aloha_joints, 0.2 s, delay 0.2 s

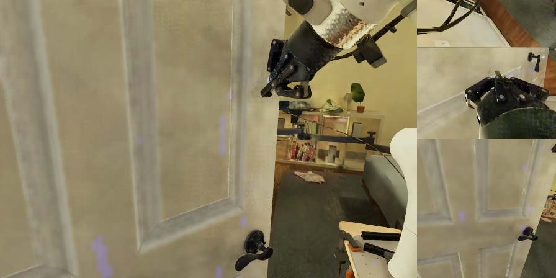R joints 31 -27 16 -126 -45 97 8, 405 174 503, 55 -57 -62, -43 44 -79, 0. Camera 362 726 548, 28 -92 -26, -96 -29 0
[0.533, -0.478, 0.282, -2.206, -0.788, 1.687, 0.140, 0.00]

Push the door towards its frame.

[0.529, -0.481, 0.273, -2.211, -0.793, 1.697, 0.129, 0.00]
